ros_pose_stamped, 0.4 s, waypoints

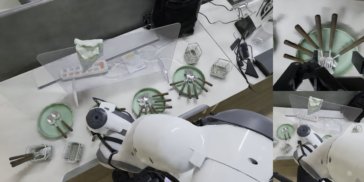R 352 228 159, 11 0 -99, -8 100 0, 64. Camera 138 173 1039, 34 -17 -92, -45 -89 0
pose: {position: {x: 0.3521, y: 0.2284, z: 0.1592}, orientation: {x: -0.039, y: 0.998, z: 0.000, w: 0.057}}
gripper: {position: 0.0643}

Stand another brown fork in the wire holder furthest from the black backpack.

pose: {position: {x: 0.3152, y: 0.2370, z: 0.0730}, orientation: {x: -0.028, y: 0.998, z: 0.002, w: 0.053}}
gripper: {position: 0.0332}
